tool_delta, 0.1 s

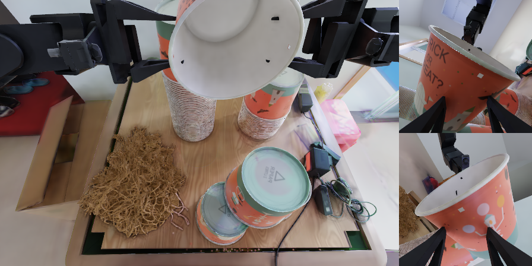R 116 155 256, -100 -1 -6, -1 -90 44, 52. L -38 151 248, 100 -2 1, 3 90 -43, 52. Base. Camera 609, 0 85 52, 100 0 0

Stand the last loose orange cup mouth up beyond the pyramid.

R496488499499497516501 L498510500500498485501 B500500500
